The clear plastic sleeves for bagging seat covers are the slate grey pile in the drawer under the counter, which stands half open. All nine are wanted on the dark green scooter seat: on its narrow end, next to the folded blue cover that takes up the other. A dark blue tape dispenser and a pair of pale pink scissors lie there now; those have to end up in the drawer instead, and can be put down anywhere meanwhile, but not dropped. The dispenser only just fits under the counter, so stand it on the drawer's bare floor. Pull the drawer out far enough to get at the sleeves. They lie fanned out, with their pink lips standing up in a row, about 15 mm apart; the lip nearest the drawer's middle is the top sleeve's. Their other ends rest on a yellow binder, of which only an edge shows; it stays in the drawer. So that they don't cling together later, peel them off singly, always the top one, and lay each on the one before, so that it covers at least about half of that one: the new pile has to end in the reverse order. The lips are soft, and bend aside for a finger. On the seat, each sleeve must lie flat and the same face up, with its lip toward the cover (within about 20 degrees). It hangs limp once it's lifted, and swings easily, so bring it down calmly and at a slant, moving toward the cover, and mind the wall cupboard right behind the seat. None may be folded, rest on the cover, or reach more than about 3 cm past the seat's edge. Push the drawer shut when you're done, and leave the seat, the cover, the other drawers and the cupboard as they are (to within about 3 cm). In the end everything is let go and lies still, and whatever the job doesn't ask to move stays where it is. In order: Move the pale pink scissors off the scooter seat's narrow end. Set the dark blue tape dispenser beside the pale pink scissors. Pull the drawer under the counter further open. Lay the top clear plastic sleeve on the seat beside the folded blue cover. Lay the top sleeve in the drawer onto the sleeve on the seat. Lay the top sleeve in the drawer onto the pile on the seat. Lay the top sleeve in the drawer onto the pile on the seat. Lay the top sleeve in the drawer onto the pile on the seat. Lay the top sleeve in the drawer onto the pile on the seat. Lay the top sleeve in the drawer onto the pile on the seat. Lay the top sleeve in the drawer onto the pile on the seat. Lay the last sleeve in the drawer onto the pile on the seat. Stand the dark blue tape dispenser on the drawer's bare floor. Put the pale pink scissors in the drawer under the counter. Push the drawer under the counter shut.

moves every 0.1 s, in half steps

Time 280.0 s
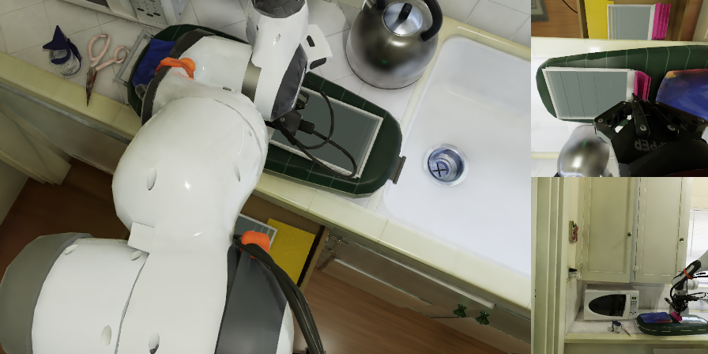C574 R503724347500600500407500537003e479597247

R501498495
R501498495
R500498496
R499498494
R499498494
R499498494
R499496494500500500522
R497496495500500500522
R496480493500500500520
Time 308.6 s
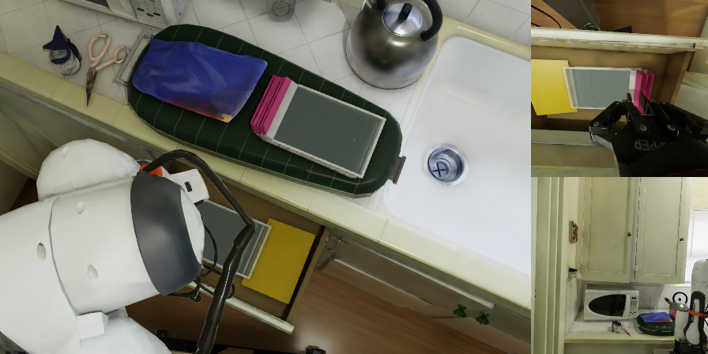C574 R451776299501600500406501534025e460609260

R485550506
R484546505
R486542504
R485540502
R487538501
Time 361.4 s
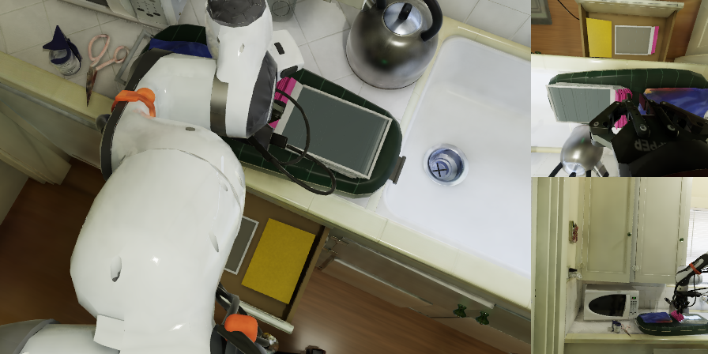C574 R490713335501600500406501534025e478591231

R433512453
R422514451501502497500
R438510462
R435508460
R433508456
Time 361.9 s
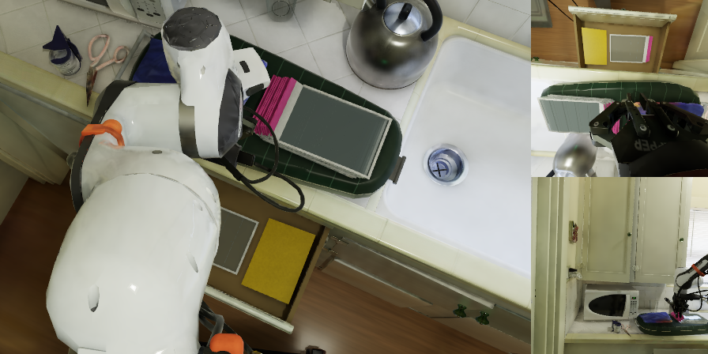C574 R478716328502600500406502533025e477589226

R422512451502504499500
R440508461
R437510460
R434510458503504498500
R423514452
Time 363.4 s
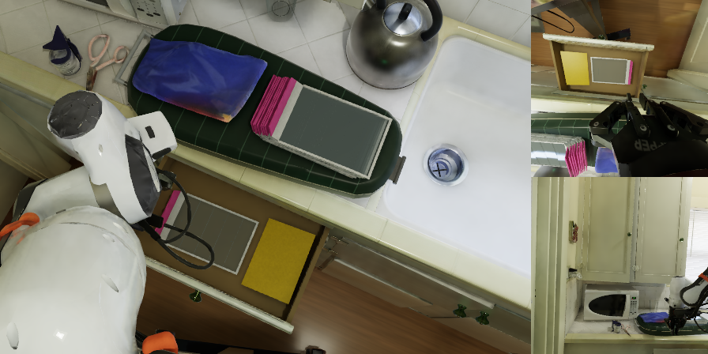C574 R445728308504600502405503530025e472588221

R469578486498504501500
R470594485
R477576488
R482584492497506502500
R486588496498506504500
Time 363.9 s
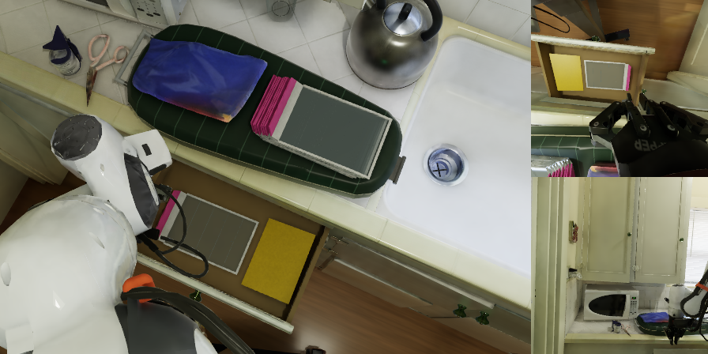C574 R441740305503600502404502530025e468591230

R488600495498506504500
R491582496497506502500
R491588496497506502500
R491592501497506502500
R489602502498506504500
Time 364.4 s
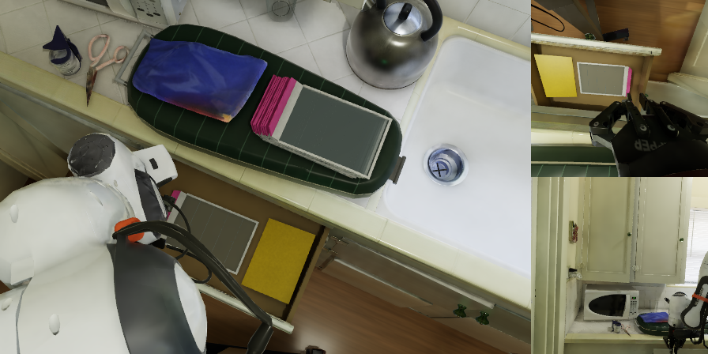C574 R440754303502600502404501529025e463596241

R491584505497506502500
R495590507497506502500
R497596511497506502500
R497586511497506502500
R499592510
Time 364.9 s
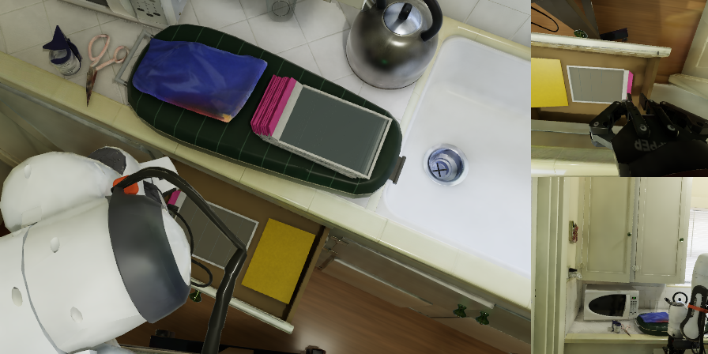C574 R439768302500600501405500530025e458604253

R500590512
R500586512
R502568511
R503562512
R503554512
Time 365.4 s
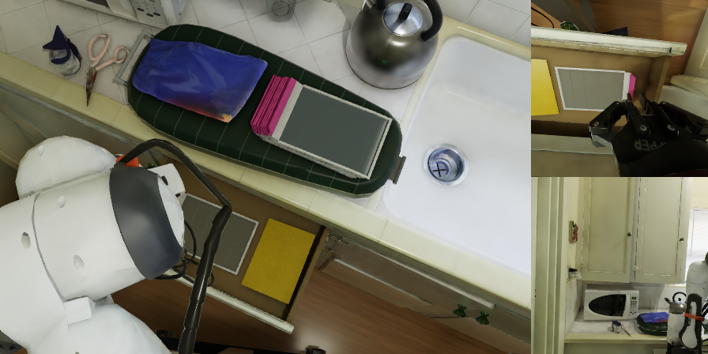C574 R439779302500600500405500531025e455612262

R504550511
R503546510
R505544509
R505540509
R505538509
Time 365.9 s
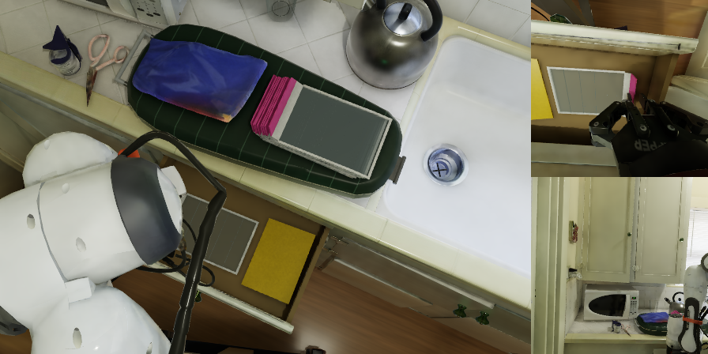C574 R438783302500600500405500531025e454617265

R505538509
R507534508
R507530508
R506524506
R507520508
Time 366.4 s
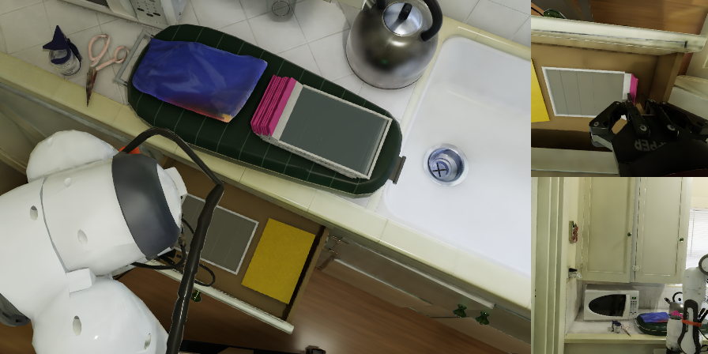C574 R438786303500600500405500531025e453619267

R507518508
R506516506
R505516504
R504512502
R501508502
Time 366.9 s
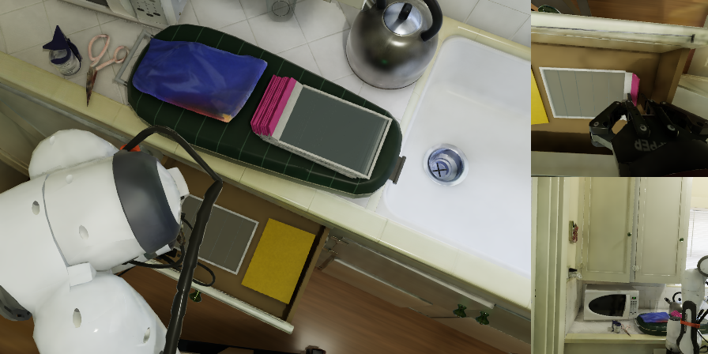C574 R439788303500600500405500532025e452621268

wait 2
R500496500
R500496500
R502496499
R502496499
R502496499
R502496499
R502496499
R502496499
R502496499500500500475
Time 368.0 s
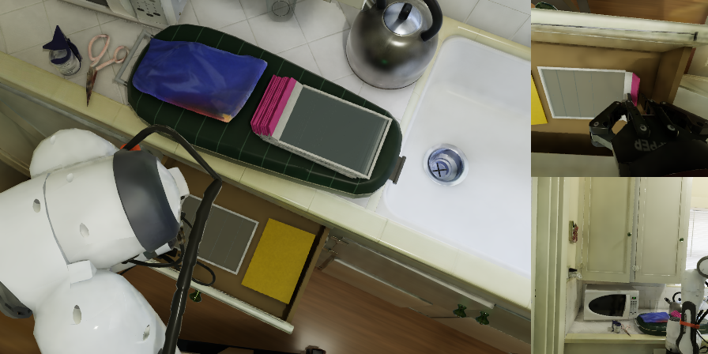C574 R439789304500600500405500532024e452622269

R502496499500500500475
R502496499500500500477
R502496499500500500487
R502496499
R502496499
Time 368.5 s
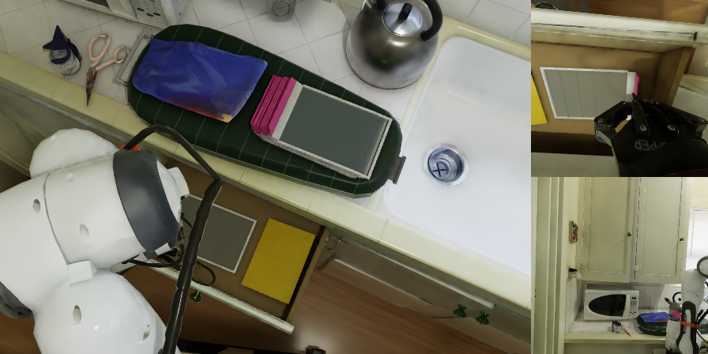C574 R439789304500600500405500532003e452622269

R501496497
hold
hold
hold
hold
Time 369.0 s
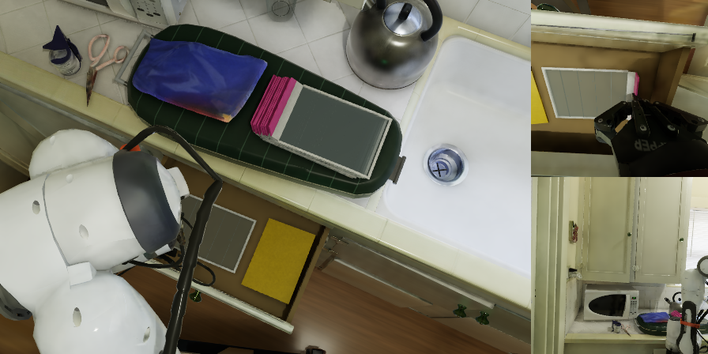C574 R439788303500600500405500532003e452621268

hold
hold
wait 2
R503482498
R510464497
R523426491
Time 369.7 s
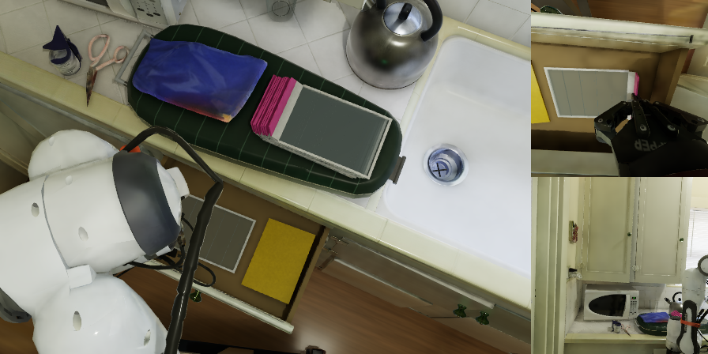C574 R439786303500600500405500532003e453619266

R537392488
R553372483
R561362478
R568362474
R569366471
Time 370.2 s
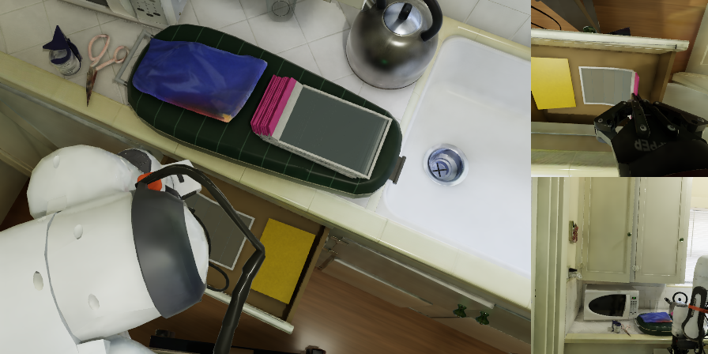C574 R449767301500600500406500533003e463603252

R566368470500500500497
R563370470
R563370470
R562370471
R563370472
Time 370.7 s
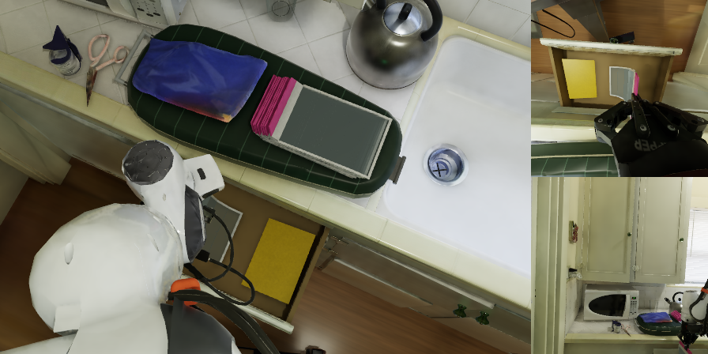C574 R462746297501600499406501533003e473590228

R564370474501502502497
R566370475
R567370477
R566370478
R568370478504502500497
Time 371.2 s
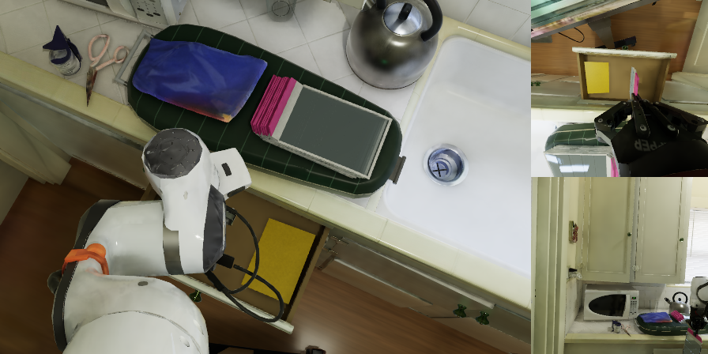C574 R473724292499600498406500534003e478587200

R571370479
R574372480
R578372482
R577370485
R579368488502502496497
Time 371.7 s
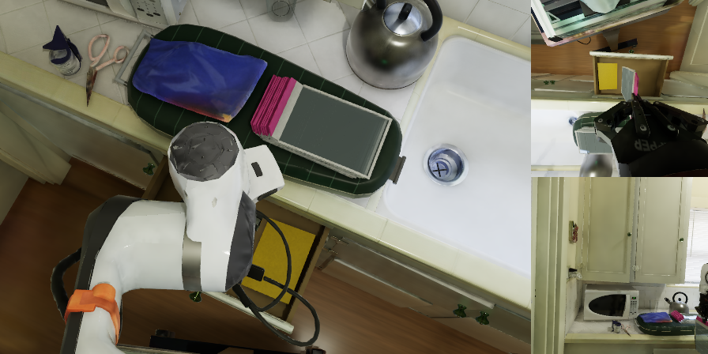C574 R484704287498600499406498535003e480592177

R582366489
R585368492501502495497
R591372493501502495497
R601378499501504495497
R610384505500504496497
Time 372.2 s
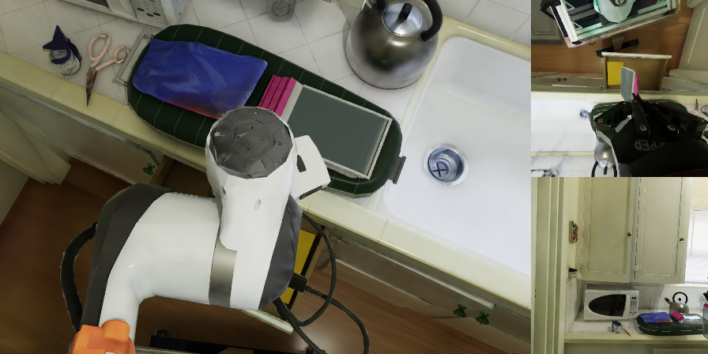C574 R497683284498600501407498536003e478597166

R612402513499504494497
R612416520497502495497
R597436522496502493497
R601448529494502494497
R606456535494502494497
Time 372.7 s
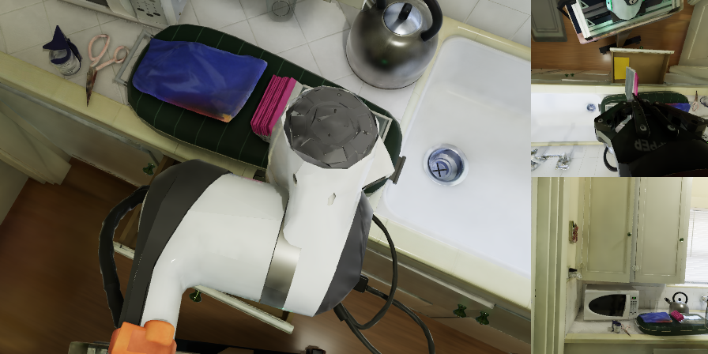C574 R511672285497600503407496536003e479597168

R601462534493502495497
R608468538491502493497
R613474543491502493497
R603478541493504492497
R608482546493504492497
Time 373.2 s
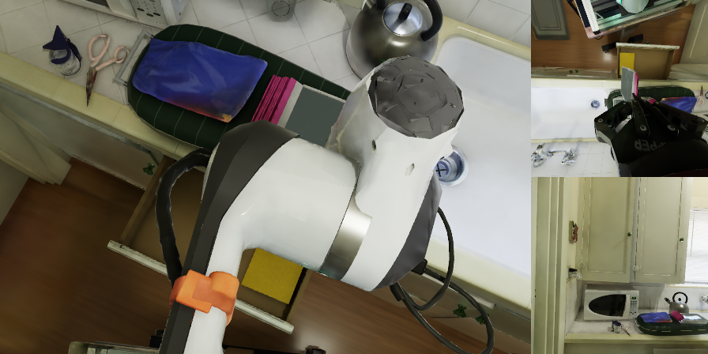C574 R525669290496600502407496536003e481592177

R613484550493502492497
R608484550495502491497
R613486554495502491497
R614488560498502492497
R605488557498502492497
